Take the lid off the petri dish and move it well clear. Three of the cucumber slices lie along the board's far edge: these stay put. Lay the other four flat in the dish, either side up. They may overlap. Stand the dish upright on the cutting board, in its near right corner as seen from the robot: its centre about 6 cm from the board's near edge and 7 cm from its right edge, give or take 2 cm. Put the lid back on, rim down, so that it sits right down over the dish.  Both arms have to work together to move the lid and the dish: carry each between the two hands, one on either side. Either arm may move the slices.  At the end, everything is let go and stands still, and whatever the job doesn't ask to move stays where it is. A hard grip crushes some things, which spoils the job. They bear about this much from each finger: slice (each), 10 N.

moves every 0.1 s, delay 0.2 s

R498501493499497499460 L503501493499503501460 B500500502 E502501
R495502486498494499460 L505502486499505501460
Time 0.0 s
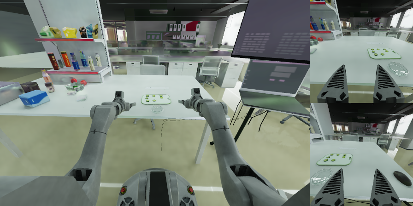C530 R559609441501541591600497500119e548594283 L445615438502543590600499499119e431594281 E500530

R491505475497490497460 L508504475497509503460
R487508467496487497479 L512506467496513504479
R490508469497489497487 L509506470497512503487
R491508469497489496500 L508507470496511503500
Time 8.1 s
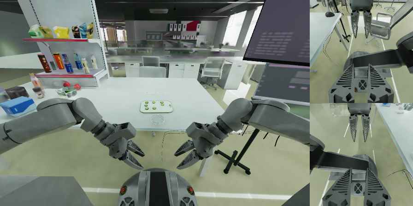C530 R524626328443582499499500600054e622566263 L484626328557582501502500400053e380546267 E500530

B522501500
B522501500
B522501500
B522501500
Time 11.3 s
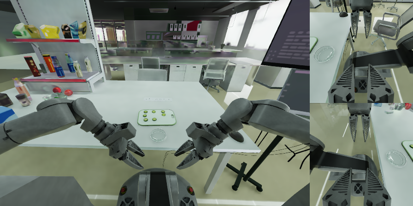C530 R527624331443582500500500600054e624564266 L487623331557582501501500400053e382544270 E500530

B522501500
B522501500
B522501500
B522501500
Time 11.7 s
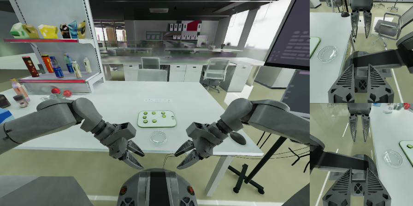C530 R527625329443582499500500600054e624565264 L487625329557582501502500400053e382545268 E500530

B522501500
B522501500
B522501500
B522501500
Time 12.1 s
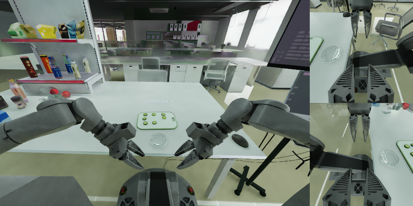C531 R531625329443582499499500600054e628565265 L491624329557582501502500400053e386545267 E500530

B522501500
B522501500
B522501500
B522501500
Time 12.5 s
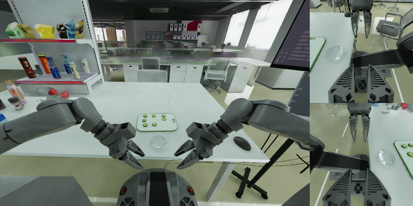C530 R526626334443582499499500600054e623567269 L486626333557582501502500400053e381546271 E500530

B522501500
B522501500
B522501500
B522501500
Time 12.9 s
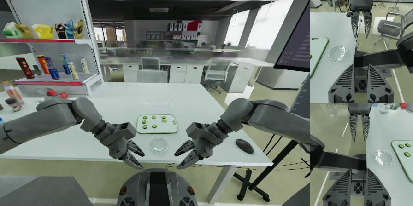C531 R527621333443582500500500600054e624562267 L487621333557582501501500400053e381541273 E500530

B522501500
B522501500
B522501500
B522501500
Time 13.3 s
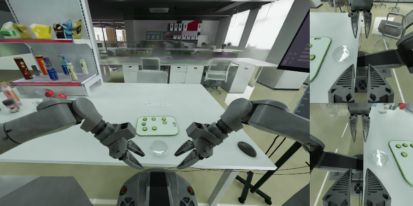C530 R527621333443582499499500600054e625561268 L487621333557582501502500400053e382541272 E500530

B522502500
B522502500
B522502500
B522502500
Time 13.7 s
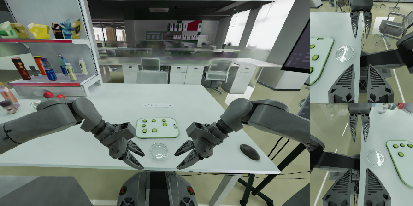C531 R527626328443582499499500600054e625566264 L487625328557582502503500400053e383546266 E500530

B522502500
B522502500
B522502500
B522502500
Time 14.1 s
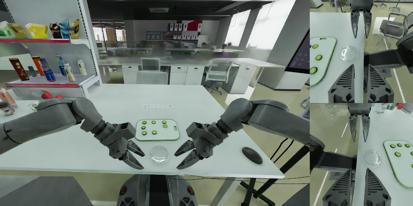C530 R528625331443582500500500600054e625565266 L488625331557582501501500400053e383545270 E500530

B522502500
B522502500
B522502500
B522502500
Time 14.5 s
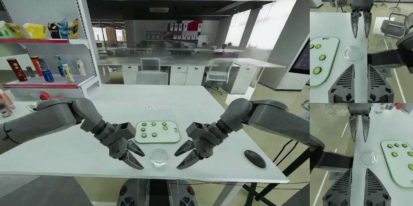C531 R525625327443582499499500600054e623566262 L485625326557582501502500400053e380545265 E500530

B522502500
B522502500
B522502500
B522502500
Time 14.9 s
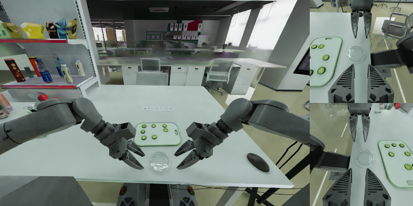C530 R526625331443582499499500600054e624565267 L486624330557582502502500400053e382545269 E500530

B522502500
B517502500
B512502500
B507502500
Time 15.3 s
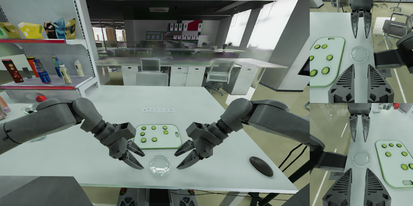C530 R524622332443582500500500600054e622562266 L484622332557582501502500400053e379542270 E500530

hold
hold
hold
hold
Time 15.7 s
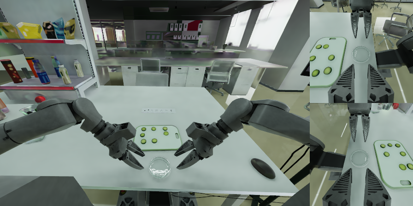C530 R531625331443582499499500600054e629565266 L491624331557582501502500400053e387545270 E500530

R497504500 L503504501
R494508500 L505508501
R491515501501500500500 L508515503
R489520502 L509520504
R489519502 L509520504
R491516503e496505503 L507517505
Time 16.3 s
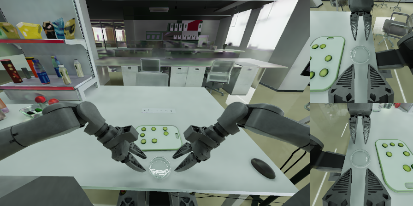C530 R529629330443582499499501600054e627567266 L494629330557582500501500400053e388547271 E500530

R493510504e498501504 L506511504
R495504503 L506505503
R495500502 L505502503
R495500501 L503501503
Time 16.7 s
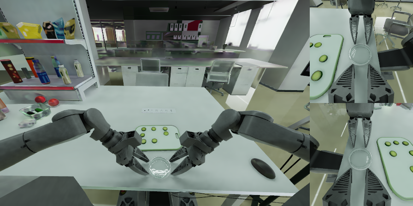C530 R526635331443582499499500600054e626569267 L497635330557582500501500400053e389551273 E500530

R494499500 L504499501e500497505
R494498498 L505498500e500496505
R493495497 L505495498
R492493497 L506493497
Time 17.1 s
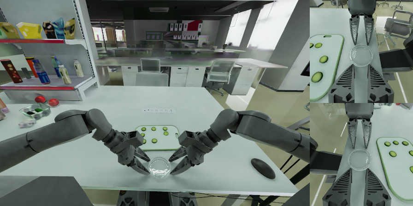C530 R525636331443582500500500600054e625570267 L498635332557582501502500400053e390552274 E500530

R493488497 L506489496
R493483496e503493508 L506484496
R488475497e500494515 L500475497
R482469498 L495470498
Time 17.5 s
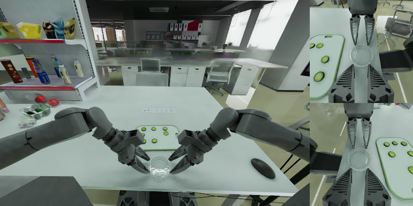C530 R525634331444583501501500600054e625570269 L498633332556583502503501400053e390550275 E500530

R470478500 L482481500
R460489502 L472494502
R457493504500497502500 L470502503
R456493505501497502500 L469503504
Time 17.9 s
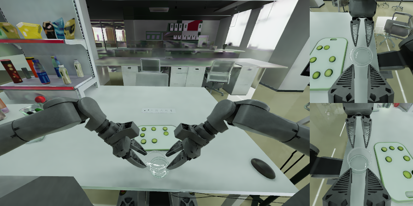C530 R519627333444583500501500600054e622570276 L492624333556583502503501400053e387544273 E500530

R455493505501498502500 L468502504
R456493504500498502500e472506529 L469502503
R456493504500498502500e472504528 L469503502
R456492504500498502500 L469502502e498499488
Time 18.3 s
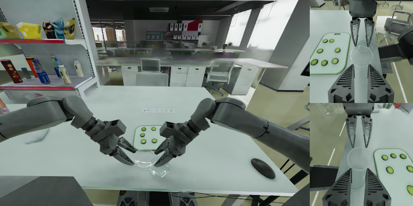C530 R507627336445583501501500600054e612575285 L480625336556583502503501400053e385537267 E500530

R457493503500498502500 L470502502e499506488
R457495504500498502500 L471505502
R456495505500498502500 L469503504
R457494504500498502500 L470502504
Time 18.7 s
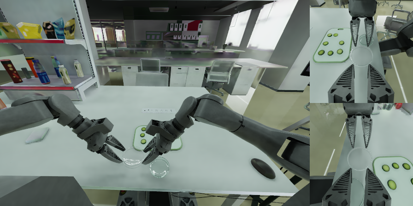C530 R491628339445583500501500600054e599577296 L465625339556583502503501400053e384533263 E500530

R458496504501498502500 L471504504
R460498504501498502500 L474505504
R466498502501498502500 L479503503
R473500501501498502500 L486506502
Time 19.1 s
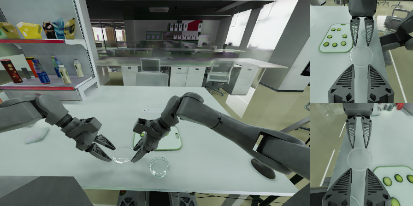C530 R477629342445583500501501600054e588578301 L451627342556583502503500400053e384533261 E500530

R478503500e489498505 L492508501
R481503500e492498504 L495507501
R484501500 L497504500
R485500499 L499504499
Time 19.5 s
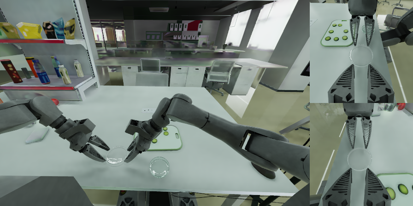C530 R470632343445583500501500600054e581579303 L444630344555583502503500400053e384534262 E500530

R488498498 L502502499
R489498498 L503501499
R488499498 L502502499
R487500498 L501503499
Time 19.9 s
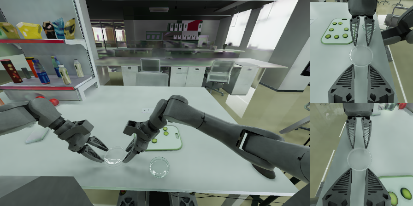C530 R468633344445583500501500600054e579579304 L441632344556583502503500400053e384535262 E500530

R487500498 L501504499
R489499498 L502502499e500498504
R490497497e500497503 L504500498e500496503
R492496498e501497503 L505496499
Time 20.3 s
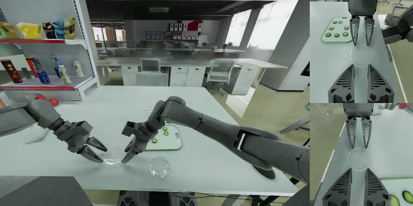C530 R466635344445583500500500600055e578579304 L440634344555583502503500400053e384536263 E500530

R494495498 L507496498
R494495497 L508497498
R494495497 L508497498
R494495497 L508497498
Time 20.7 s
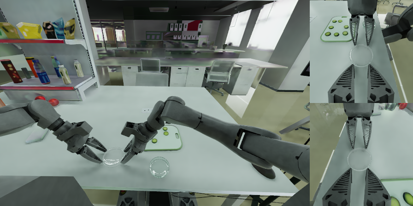C530 R465635344444583500500500600055e578578304 L439634345555584502503500400053e384535263 E500530

R494495497 L508497498
R494495497 L508498498
R494496497 L508499498
R494497497 L507501497
R497499497 L502502498
R501501498 L498502499
R505499498 L494500498
R509498497 L490497499
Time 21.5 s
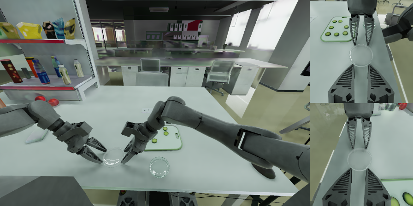C530 R465635345444583500500499600055e579578304 L439635345556583502502501400054e384536263 E500530

R507489497 L493489500
R503482497e505490509 L496482500
R508474504498504499488e501486514 L504476502499499502487e499480501
R517470514498508496488 L511474503498498504487e500480502
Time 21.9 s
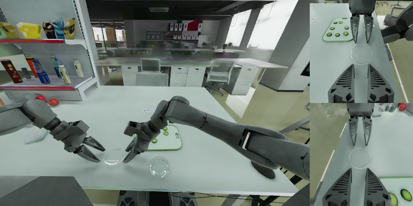C530 R468634344443582500499499600055e582578304 L436633345557582502502501400054e384535263 E500530

R524481521497513494494 L519483510499498506495
R526493521496515493500 L525494514500498507500
R524498523498513494500e513464523 L517496514501498505500
R529497529498515493500e511463522 L519494516501498504500
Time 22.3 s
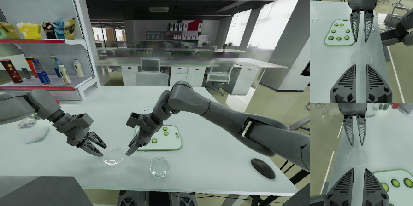C530 R473625347447585501509504599041e583570311 L442626346552585500503498400040e384530265 E500530

R531497532497517492500 L522500515500497506500
R521496525499511494500 L520496514501498504500
R521499520498511494500e501481510 L520494515501498504500
R524500519496514493500e501479510 L523499514500498506500e507504527
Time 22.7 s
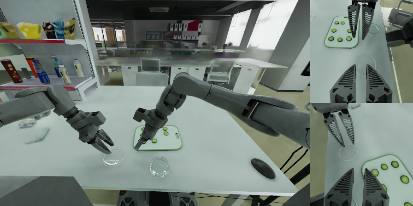C530 R482626354455589506528508596041e586559317 L449626350546589501506498400040e385534269 E500530

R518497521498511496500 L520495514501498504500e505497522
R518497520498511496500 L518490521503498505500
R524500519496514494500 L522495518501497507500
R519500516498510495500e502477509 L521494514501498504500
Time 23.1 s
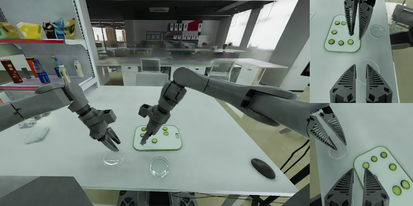C530 R491626362464593509545509589041e586552321 L457626354539592501509498400040e387536279 E500530

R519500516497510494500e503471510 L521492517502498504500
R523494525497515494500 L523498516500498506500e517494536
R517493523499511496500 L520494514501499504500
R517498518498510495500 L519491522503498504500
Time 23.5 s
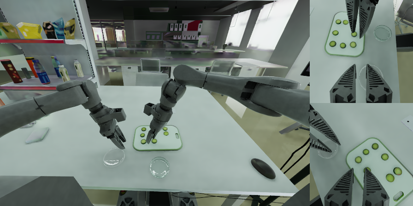C530 R500627368474596509560509580041e586545324 L465628357532595501511497401040e392538289 E500530

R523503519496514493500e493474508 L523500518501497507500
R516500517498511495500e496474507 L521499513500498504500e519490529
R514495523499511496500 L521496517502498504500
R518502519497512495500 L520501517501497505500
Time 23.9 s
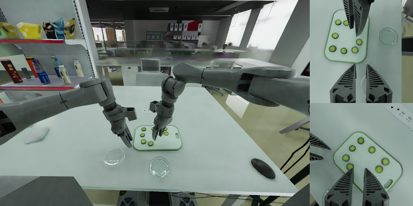C530 R509629375484598508573507568041e584539326 L473628362525597501513498401040e399536302 E500530

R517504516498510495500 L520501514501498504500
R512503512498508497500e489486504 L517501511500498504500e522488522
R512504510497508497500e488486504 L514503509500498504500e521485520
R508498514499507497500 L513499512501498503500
